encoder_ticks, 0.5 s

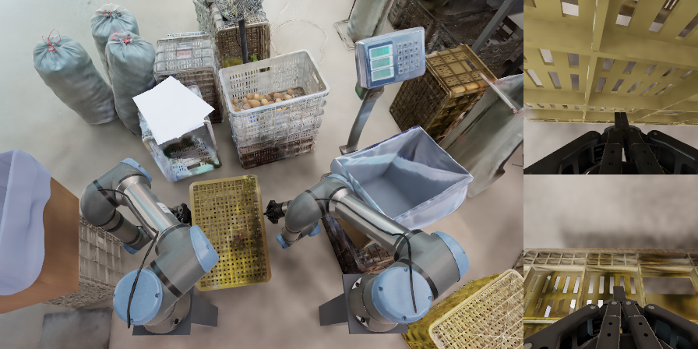R joints -57 -213 -53 27 118 119, 503 11 173, 13 64 -76, -96 -11 -26, 0. L joints -46 -197 -75 -23 60 133, 463 382 175, 8 -62 -78, -99 -12 0, 1. Camera -81 3 1733, 47 1 -88, -1 -100 -2
1397,-373,1444,2357,3391,3396,0,1520,-193,1193,1781,2729,3560,1

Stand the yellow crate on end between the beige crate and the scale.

1402,-327,1398,2352,3398,3380,0,1532,-160,1143,1796,2723,3556,1
